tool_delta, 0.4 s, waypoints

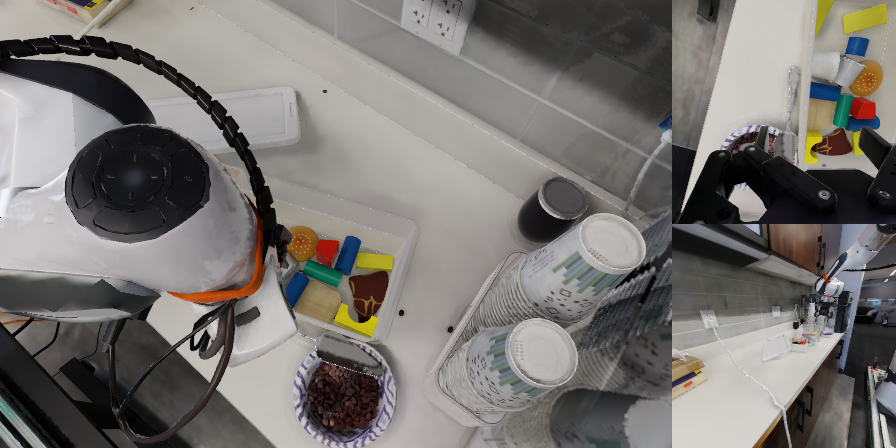R -90 528 163, 3 99 11, 31 -11 94, 88. Camera 700, -1 89 46, 100 1 0

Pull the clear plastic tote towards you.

R497504502501500502499
